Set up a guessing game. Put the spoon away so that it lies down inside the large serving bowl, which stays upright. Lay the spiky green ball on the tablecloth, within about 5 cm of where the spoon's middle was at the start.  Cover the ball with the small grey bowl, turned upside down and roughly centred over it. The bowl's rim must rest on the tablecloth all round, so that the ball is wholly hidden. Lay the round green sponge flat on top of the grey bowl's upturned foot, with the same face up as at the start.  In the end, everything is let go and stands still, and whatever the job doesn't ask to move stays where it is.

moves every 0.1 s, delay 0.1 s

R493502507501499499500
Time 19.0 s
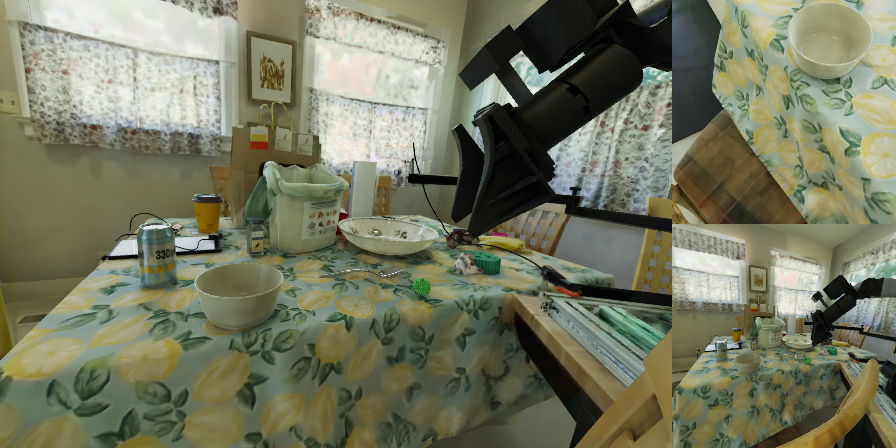C513 R535519332429569512516499599073

R485503515501498499500
R471509532503496498487
R462518548504494496487
R461526557504492494489
R463529559504490495494
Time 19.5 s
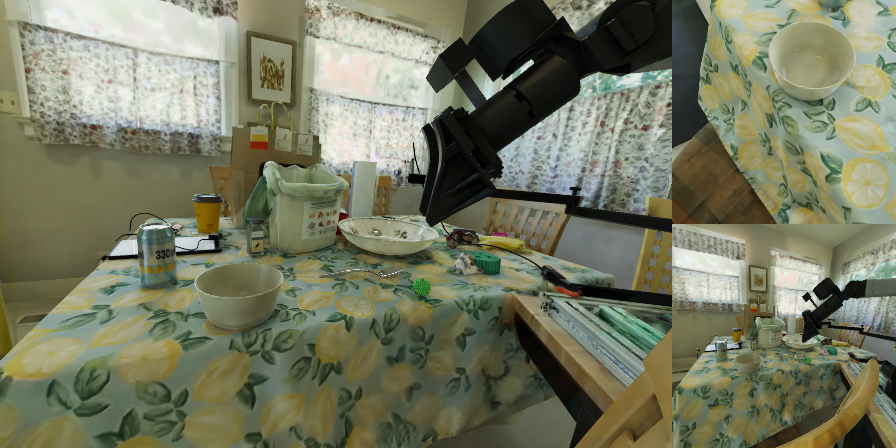C513 R523521347429569514514495599055

R467530560505489497488
R471531561505489498494
R477534562504489498488
R481537563504489498495
R487540564504489499493
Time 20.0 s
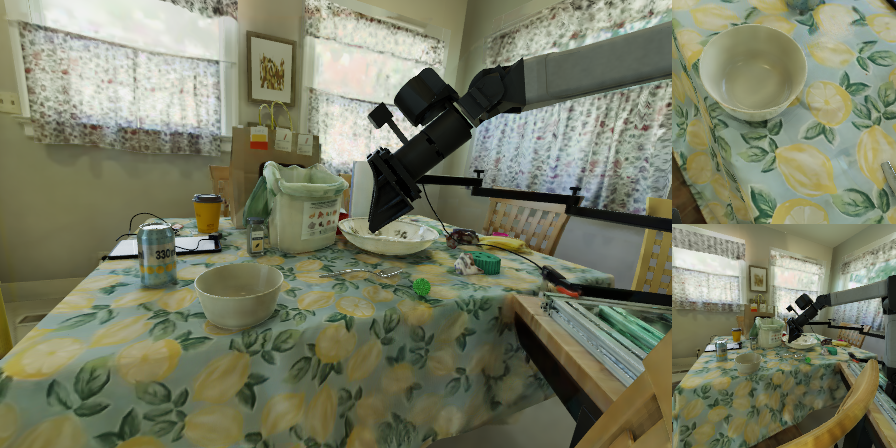C513 R511532374429569512506489599032

R490542564504490499500
R496544564503490500500
R499545564503491500500
R504547562503491501500
R507548560504491501500
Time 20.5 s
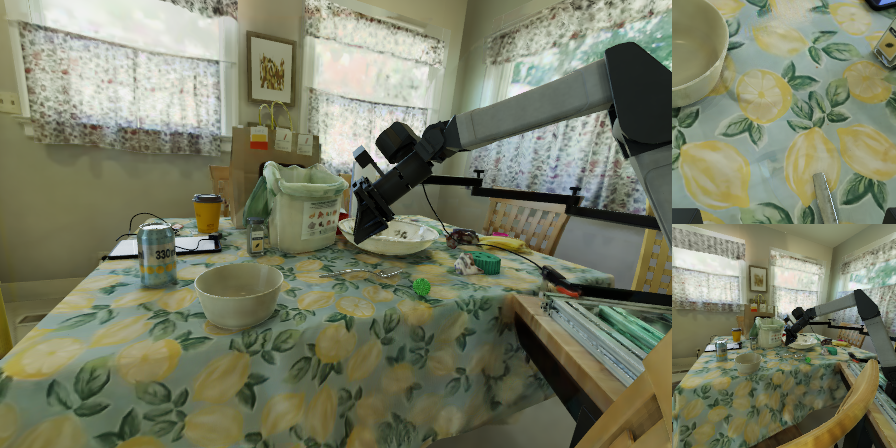C513 R509546402427568511499484599029

R508542546503492501500
R507535533502493501500
R503523516501495500500
R500515506500496500500
R499512502
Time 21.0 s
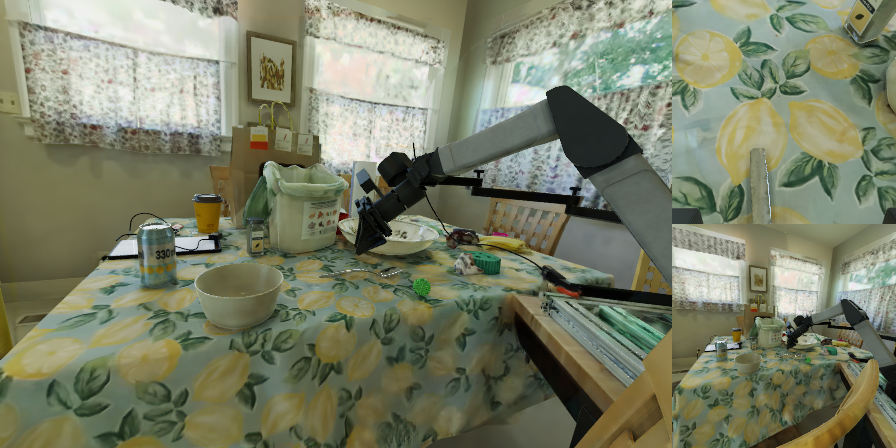C513 R512555415425566509494480598029

R500513501
R501515501
R502515501
R502514501
R502510501
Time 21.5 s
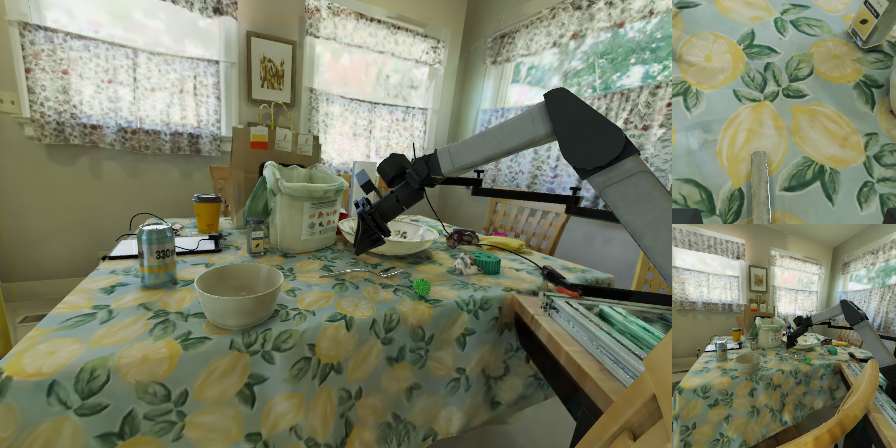C513 R511557415425566508493480598029

R502504502
R502500502
R501499502
hold
hold
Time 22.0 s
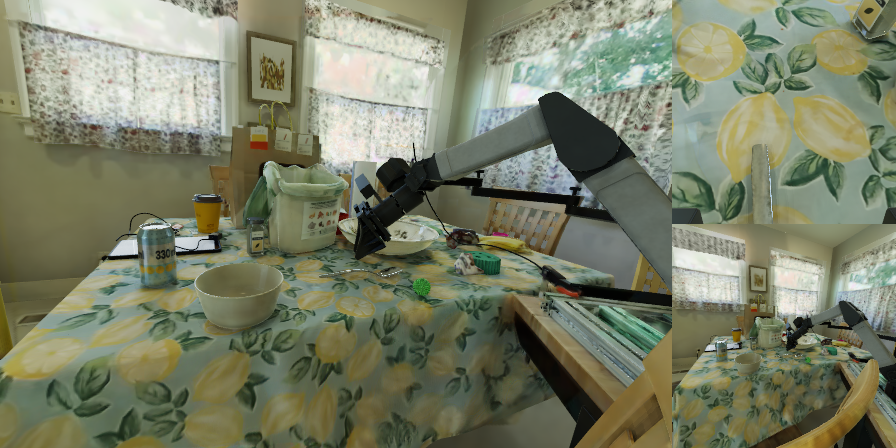C513 R512559416426566507493481598029

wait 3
R500504498
R499508497499499499500
R499514496497499499500
R500519494496499498500
R500521494496499497500
R501520495496499497500
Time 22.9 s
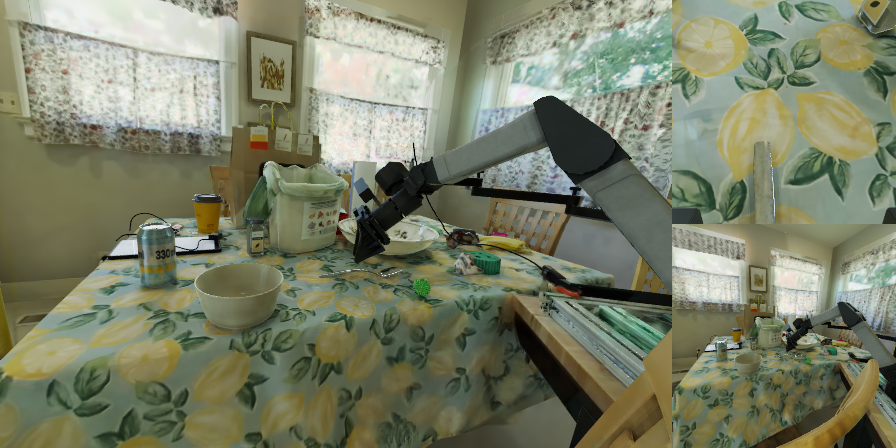C513 R512563415426567506492483598029

R501519495497500497500
R501519494497500497500
R501515495497500498500
R501514495497500498500
R501511495
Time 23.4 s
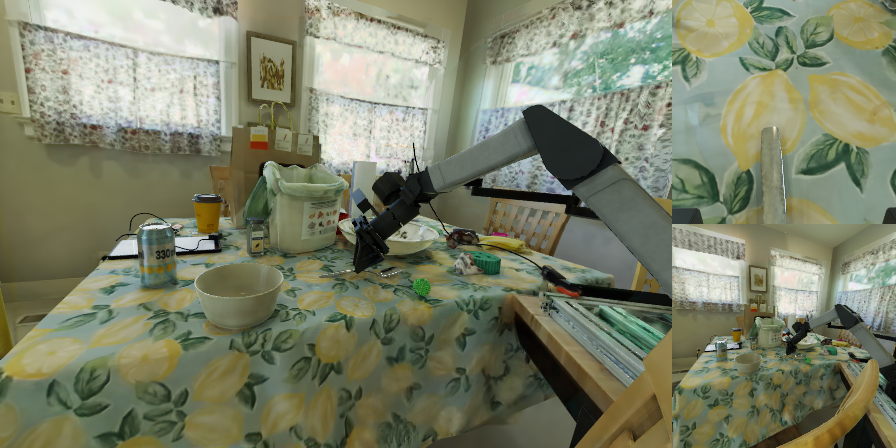C513 R512568415428569503491486599029

R500507496
R500504496
R500504496
R500504496
R500504496
R500504496
R500504496
R500504496
R500504497
R500504497
R501503498
R501502498
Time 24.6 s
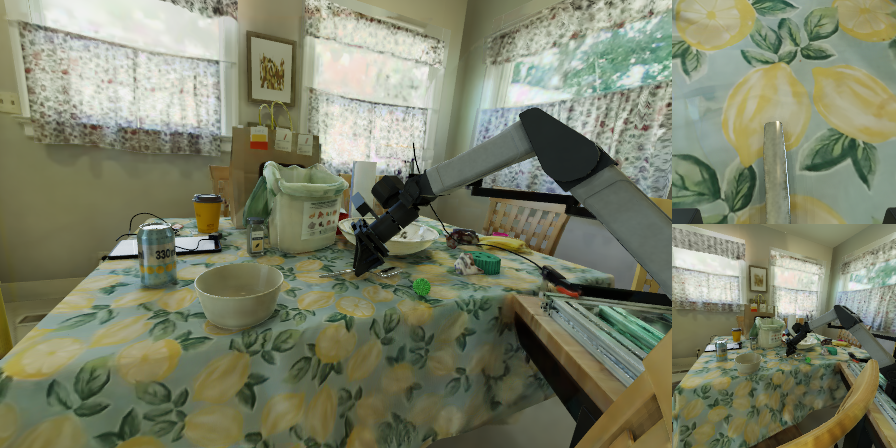C513 R512570414429570503491487599029

R501501498
R501501498
R501501499
R501501499
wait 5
R500500500500500500488
R500500500500500500488
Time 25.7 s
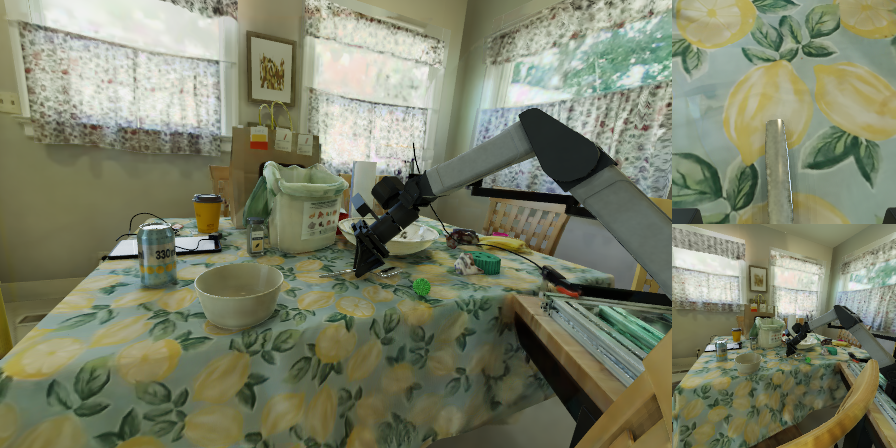C513 R513570414429570502492488599022

R500500500500500500495
hold
hold
hold
hold
R501500500500500500483
